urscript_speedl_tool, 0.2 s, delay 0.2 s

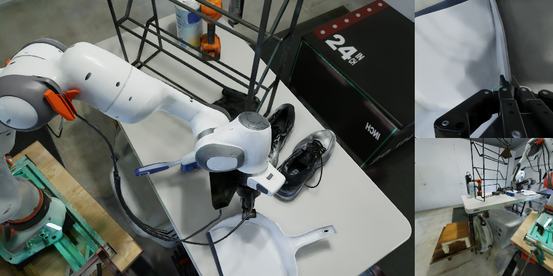R 111 914 278, 2 94 -34, -7 34 94, 5. Camera 947, 0 86 51, 100 0 0

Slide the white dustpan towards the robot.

speedl(in_tool([0.000, -0.001, 0.002, 0.00, 0.00, 0.00]), a=5)
rq_move(242)
